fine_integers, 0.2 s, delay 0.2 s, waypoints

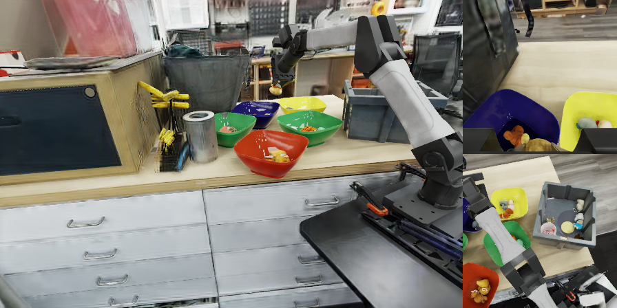R 635 2 172, 81 -12 -57, -23 -97 -12, 29. Camera -182 564 386, 82 -33 -48, -41 -91 -6
63550,211,17179,27528,-4056,14525,2905

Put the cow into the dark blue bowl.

66844,3070,16907,27517,-2879,16196,2679
